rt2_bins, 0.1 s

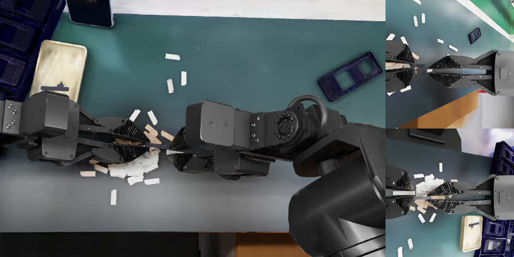R 269 -224 53, 3 60 -80, 100 -4 0, 5. L 281 -175 44, -3 -83 -55, -100 3 0, 5. Camera 156 -209 850, 18 -5 -98, 1 -100 5

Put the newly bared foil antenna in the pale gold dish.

0 128 131 128 124 128 129 255 130 131 130 128 128 128 255
